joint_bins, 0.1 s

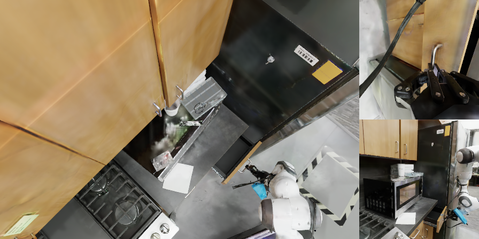R joints -6 32 -22 -143 122 129 -76, 446 -148 -91, 65 29 -70, 63 31 71, 11. Camera 437 300 1589, 26 -10 -96, -37 -93 0

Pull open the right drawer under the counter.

128 127 127 127 127 128 128 0
